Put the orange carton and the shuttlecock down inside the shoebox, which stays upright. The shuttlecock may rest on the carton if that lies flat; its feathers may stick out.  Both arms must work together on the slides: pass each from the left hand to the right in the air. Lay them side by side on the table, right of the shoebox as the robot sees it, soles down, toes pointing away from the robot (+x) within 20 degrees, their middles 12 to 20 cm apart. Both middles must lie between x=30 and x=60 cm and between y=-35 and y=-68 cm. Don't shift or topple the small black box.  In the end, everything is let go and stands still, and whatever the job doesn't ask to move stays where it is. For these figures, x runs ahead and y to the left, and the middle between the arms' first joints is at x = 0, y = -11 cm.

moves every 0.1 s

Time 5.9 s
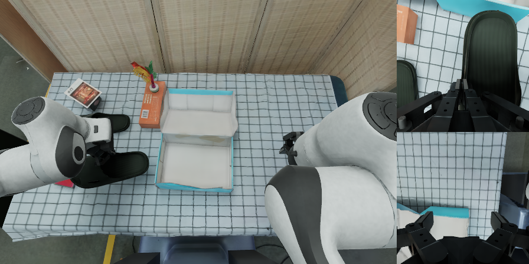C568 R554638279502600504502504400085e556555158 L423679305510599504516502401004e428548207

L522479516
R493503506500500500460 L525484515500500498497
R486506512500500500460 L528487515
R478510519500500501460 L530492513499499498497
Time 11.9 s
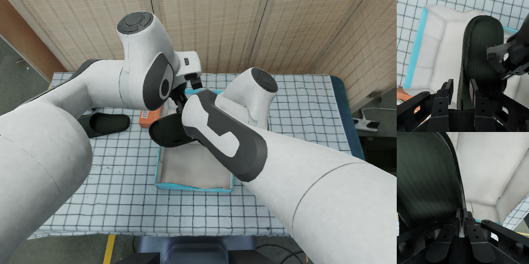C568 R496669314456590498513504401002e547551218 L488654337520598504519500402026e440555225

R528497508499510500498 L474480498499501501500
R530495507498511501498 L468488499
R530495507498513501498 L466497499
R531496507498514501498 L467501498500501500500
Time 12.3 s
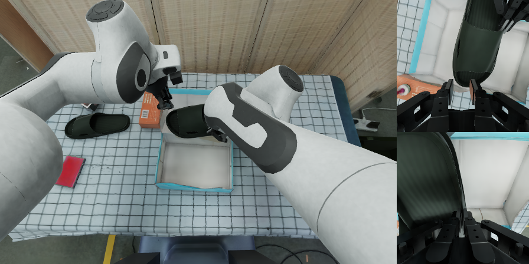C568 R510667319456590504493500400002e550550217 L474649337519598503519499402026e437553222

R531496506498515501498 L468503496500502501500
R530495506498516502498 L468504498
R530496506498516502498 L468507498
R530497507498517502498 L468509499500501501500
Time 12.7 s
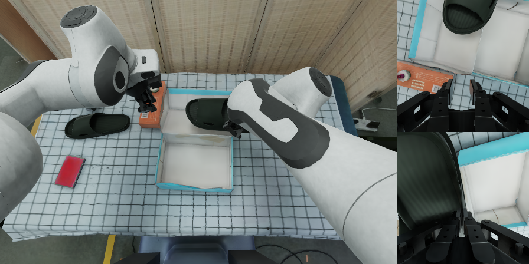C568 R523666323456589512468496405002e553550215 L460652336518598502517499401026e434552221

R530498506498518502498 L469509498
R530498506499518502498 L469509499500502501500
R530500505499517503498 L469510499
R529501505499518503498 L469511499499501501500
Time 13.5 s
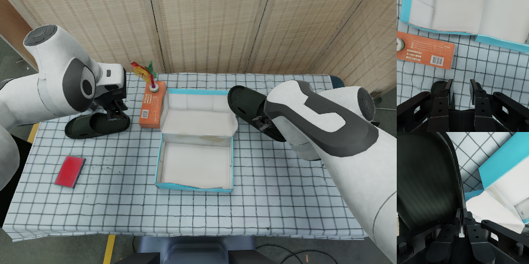C568 R549669329461587531424488437002e556550215 L434663334515599500513498401026e430554224

R520523502499517503498 L471514500500501501500
R518527502500517502498 L471514500
R512529501501518502498 L472515499500501501500
R508530500501518503498 L472516500500502501500
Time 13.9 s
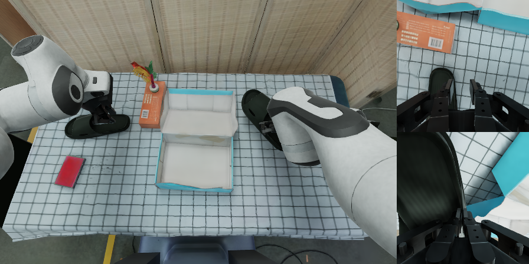C568 R556680329467586540410484460002e555552222 L422670334514599500512498401026e428555227

R503528500501516503498 L472516501
R503525501501515502498 L472516501500501501500
R502521501501515502498 L473516501
R500519500501514502498 L475517501500501501500
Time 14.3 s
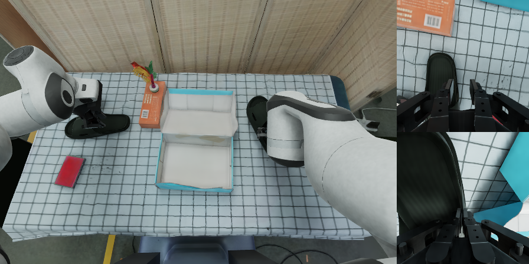C568 R557691329474584547404480482002e553555230 L410678334512599499510498401026e425558232

R500517501501511501498 L478516501
R501516501501510500498 L480514501500501501500
R500514501501507500498 L483512501
R500512500501504500498 L485511501
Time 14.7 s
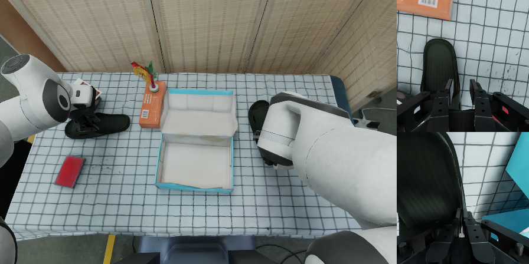C568 R557697328479584551402479493002e552558236 L402684333511599499509498400026e423560235

R500510500 L488511501500501500500
R501509500501502500498 L490509502
R500505501 L494504502
R500504501 L495504501
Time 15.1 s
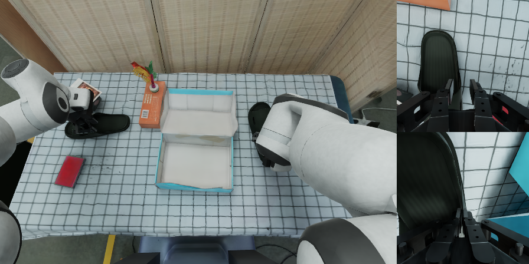C568 R557700328480583552402479496002e551560239 L398689334510599499508498400026e422562239

R500504501 L495504500
R501505500 L495505500
R501503500 L496504501
L497503502
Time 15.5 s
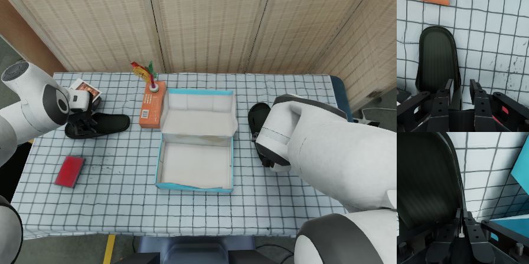C568 R557702328480583552402479496002e551561240 L396691333510599499508498400026e421563240

L497503501
L497504501
L497504501
L498502501
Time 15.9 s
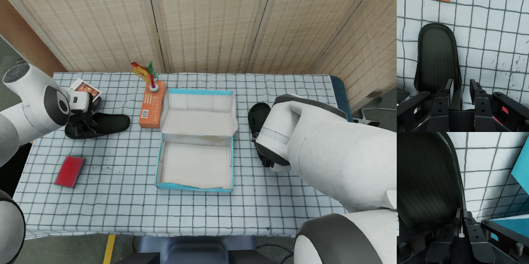C568 R557702328480583552402479496002e551561240 L395693333510599499508498400026e421564241

hold
L500498501
L500497501
L500498500
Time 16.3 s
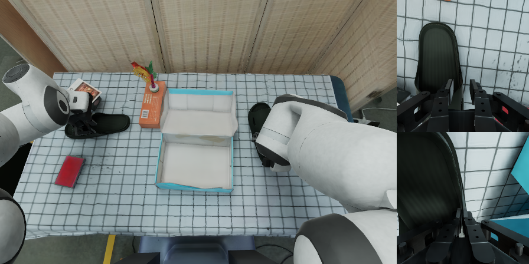C568 R557702328480583552402479496002e551561240 L395693334510599499508498400026e420564241

hold
hold
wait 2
R499502500500502500498 L500509500
R499505499 L499518500
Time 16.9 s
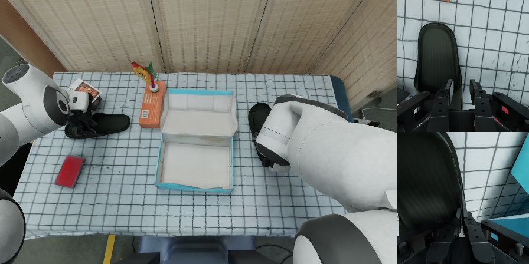C568 R557702328480583552402479497002e551561240 L395695334511599499508498400026e420565242

R500510499500503498498 L500530500
R501514500500504498498 L501534501
R501512501 L502527501
R500509502 L502519502
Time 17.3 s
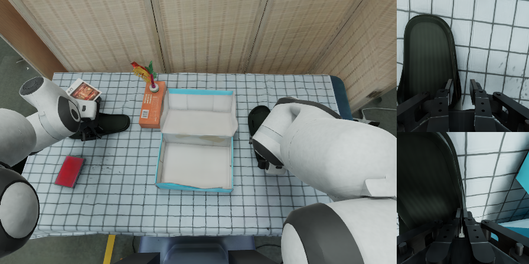C568 R557706328484583553402480501002e549563243 L396707333511599498508498400026e419570247

R502505502 L500507502500500501474
R501506501 L500502502500500501474
R500505500499500500524 L499500501500500501478
R500503501499500500524 L499501500500500501487
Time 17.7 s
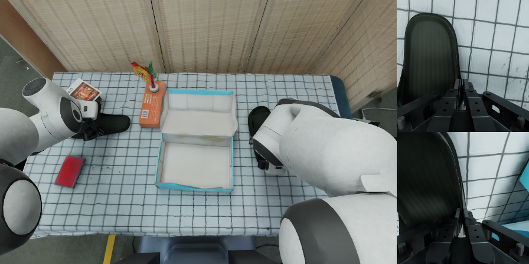C568 R557707328484583553402480501009e549564244 L396708334511599499508498400005e419571248

R500501501500500500522 L499502500499500501494
R500502500500500500513
R501495495 L499496498
R503488490 L499489496
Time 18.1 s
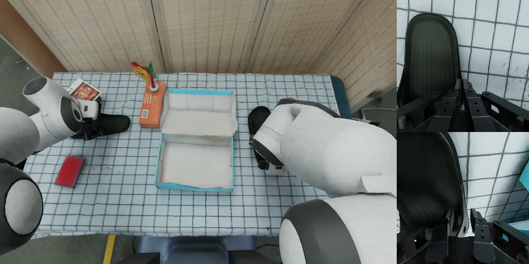C568 R557706327484583553402480501026e549563242 L396707333510599498508497400004e420570247

R503476486 L500479486
R502471485 L502472479
R493468489 L508469478
R485467494 L513470483
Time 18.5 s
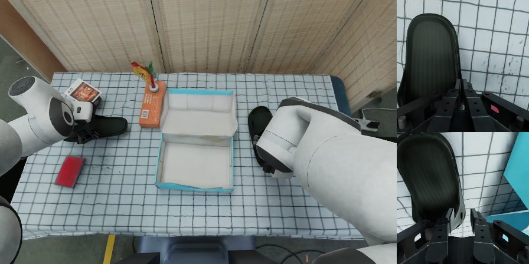C568 R558696323484583554402480501026e551556232 L397698327510599498508497400004e421563240

R476465496 L520470488
R473464495499499499500 L523469489
R478473494 L518476492
R485482496498499499500 L512483495
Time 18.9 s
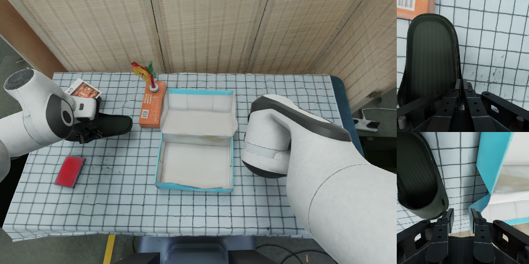C568 R546680321484583553402481500026e550551219 L406685323510599498508497400003e424556229

R495496498 L503495498
hold
hold
hold
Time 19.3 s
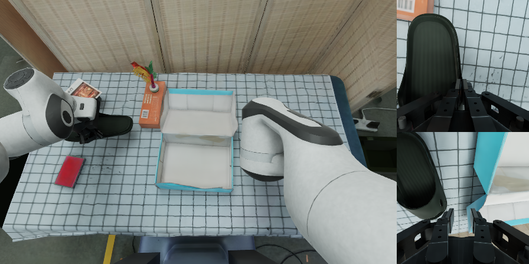C568 R546680321484584552402481499026e550550218 L407685323510599498508497400003e425556228

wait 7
L509495499
L517489498
L527483496500503499497
L529482496500505499497
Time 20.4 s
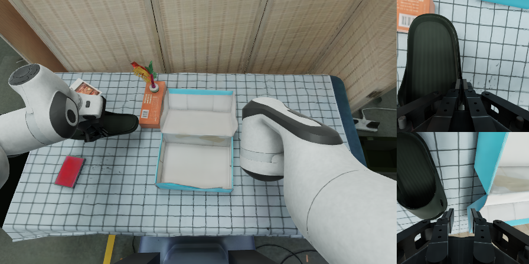C568 R546680321484584552402481500026e550550218 L415679322510599498505497400003e426554224

L528483496500508499497
L528483497500511499497
L528482497500513499497
L527482497500514499497
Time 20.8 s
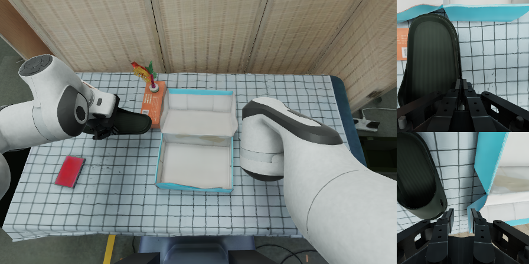C568 R546680321484584552402481500026e550550218 L425673321511599497491498400003e428552219

L528483498500516499497
L529485498500516499497
R492494498 L531487499499517498497
R484489496500499499500 L531489498499518498497
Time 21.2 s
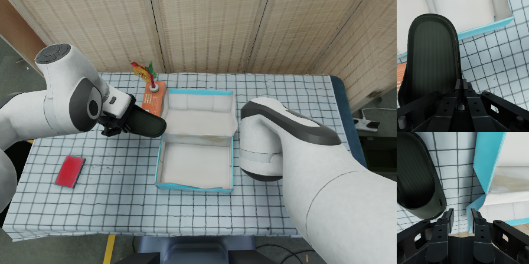C568 R544679321484584552402482499026e549550217 L440666321511599494463498407003e431551217

R475482492500497498500 L532493500499518498497
R473481489499497498500 L533497501500518498497
R473481490499497498500 L535501501499518499497
R473483491499497498500 L534502502499518499497
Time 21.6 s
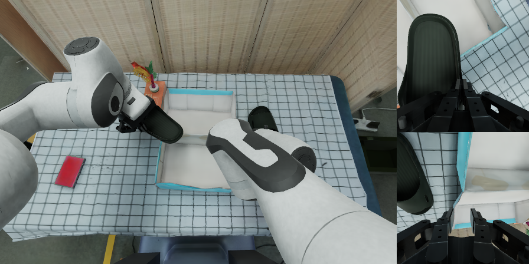C568 R532671317484584551401485494026e549548207 L454664321511599490439499421003e433552219

R472484493499497498500 L533503502499518499497
R474484493498496498500 L531503502499519498497
R477486495498496497500 L528504501498518499497
R479488496499496497500 L526504502498517499497
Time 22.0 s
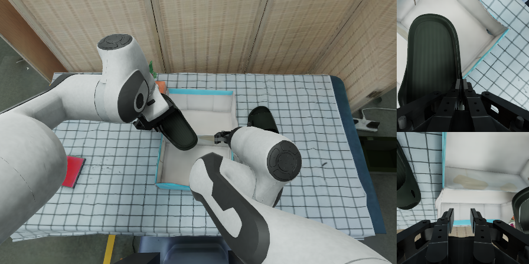C568 R521664315484586549401488488026e547547199 L467666321509599486419499441003e436554223

R480492498499497497500 L523503503498517499497
R481493499499497498500 L520502502499517499497
R485494501499496497500 L517502501499515499497
R487496501499496497500 L516502500499512499497
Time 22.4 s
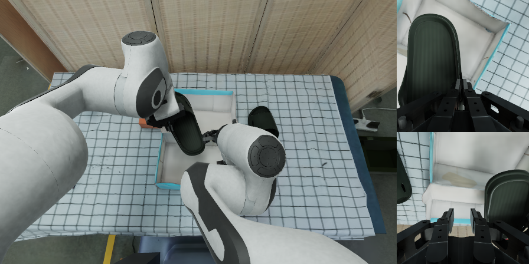C568 R514662315484586548402491483026e545548196 L475666322506598483408499460003e438555227

R493499500 L509502501499507500497
R494499502499499499500 L507501502499506500497
R494500502499498499500 L507500501499507499497
R493500503 L509501501499506499497
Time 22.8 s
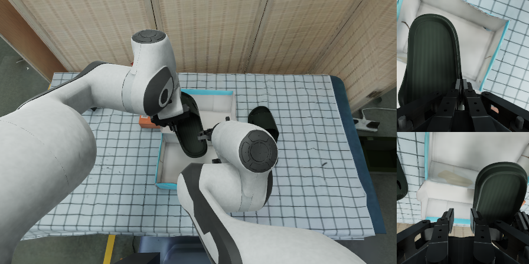C568 R510661316484587547402493480026e543548197 L479667322505598482404499471003e439557229

R495501502500499499500 L508502501499505500497
R495502502500499498500 L507502500499505500497
R495501502 L507501501499505500497
R496501503499499499500 L506500501499505499497
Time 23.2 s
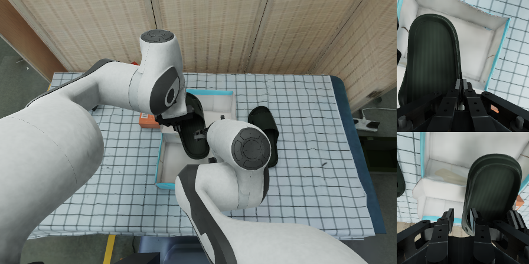C568 R508661317485587547402495479026e543548198 L481667322504598481403499477003e440557230

R496501504 L506501501499505499497
R497502502 L504501501
L503501500
hold
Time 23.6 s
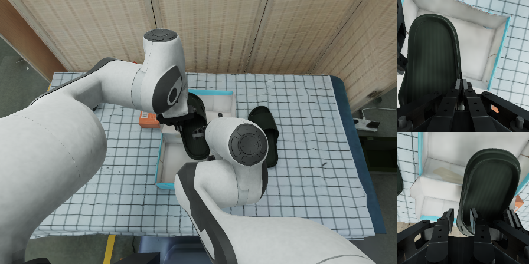C568 R507662318485588546403495478026e543548200 L483667322503598480402500481003e441558231

hold
hold
R499506503498499498500
R498511508497498497500
R497514515497499498500
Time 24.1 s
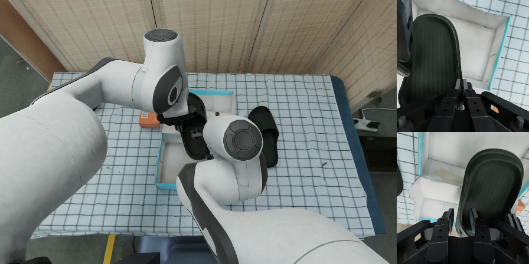C568 R507665320487589543403497476026e544548204 L483668322503598480402500481003e441558231

R497513518
R496511516
R496510513
R498505508500500500474
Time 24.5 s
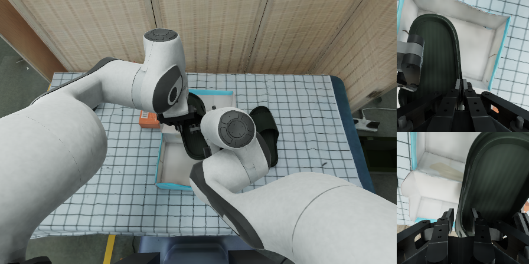C568 R505669326487589543403497476025e548550215 L483668322503598480402500481003e441558231

R500501503500500500474
R500499499500500500477
R500500499500500500486
hold
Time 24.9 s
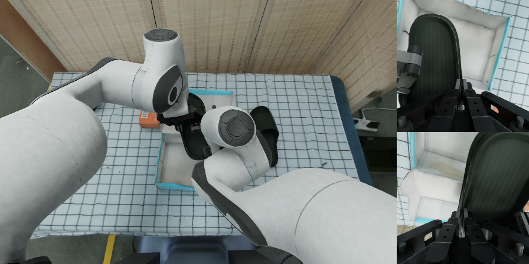C568 R505669326487589543403497476003e549550216 L483667322504598480402500481003e441558231

hold
L499500501500500500523
L499500501500500500523
L499500500500500500521
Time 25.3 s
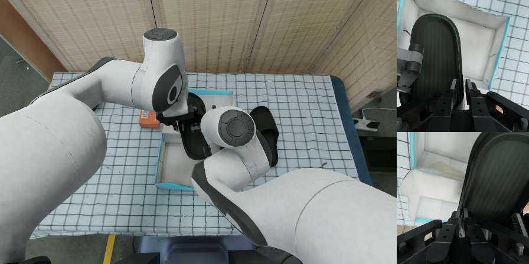C568 R505669326487589543403497476003e549550216 L483667322504598480402500481018e441558231

L499500499500500501512
L500490501
L500481503
L499469505
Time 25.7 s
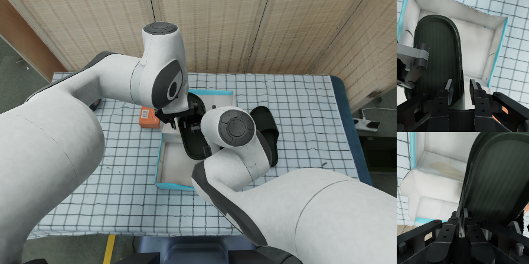C568 R505669326487589543403497476003e549550216 L483662323503598480402500481026e441558231

L497466506
R509498500 L494470510502501500510
R519497500 L490474513503502501510
R530496500 L484485518505503501507
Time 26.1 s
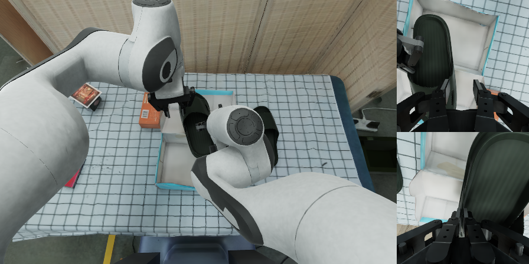C568 R509669327487589543403497476003e548550214 L481651327503599483402500483036e440557229

R531496499 L481493524506504501500
R532497500500501500497 L480504526508504501500
R532497500500501499497 L480510526508505501500
R532499500500501499497 L482514524509505501500
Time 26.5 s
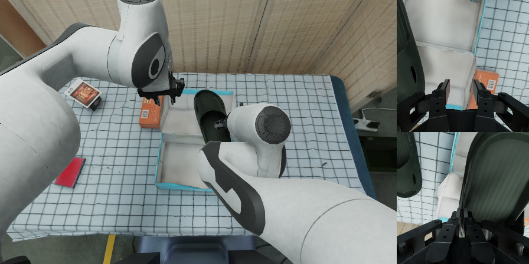C568 R523667327488589544403498477003e547549210 L473651338500600494401500489036e438557230

R533499499500502499497 L482516523509505500500
R532500499 L483519521509505500500
R532500499501501499497 L484522520509505500500
R532501500 L484523519509505500500
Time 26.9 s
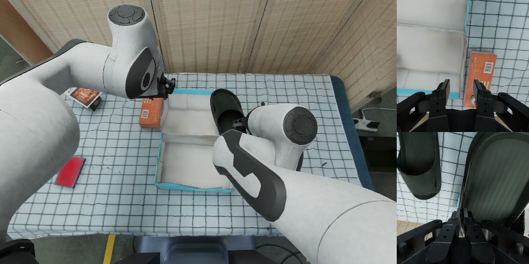C568 R539667328491589545402500480002e548549209 L464660348500600509400500498036e437559233

R532502499501502499497 L485524518509505500500
R531502500 L486525517508505500500
R532503500501501499497 L487526516508504500500
R533504501501502499497 L488526515507503500500
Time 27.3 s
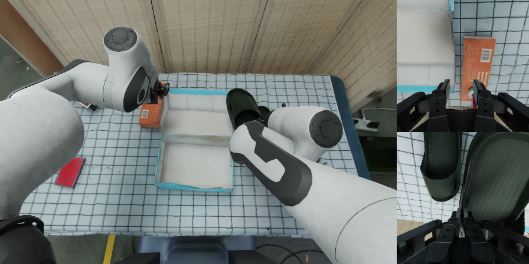C568 R554668328494588546401502483002e551549210 L458671355501598521400500504036e435561238

R532505501 L488525514505503500500
R530506501500501499497 L490523512503502500500
R532506502501502499497 L490521512502501500500
R532507502 L492518510502501500500
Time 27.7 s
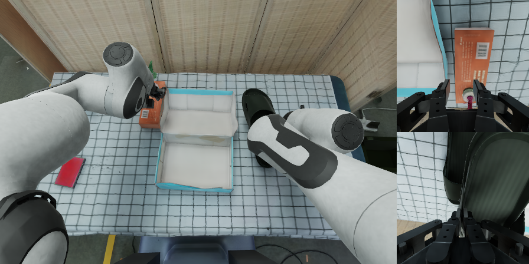C568 R568670329497588547401504486002e554549213 L454681360501597525400500507036e434566243

R532508501501501499497 L494516508
R532508501501502499497 L495514507
R531508501 L495513507
R530511501501501500497 L495511507
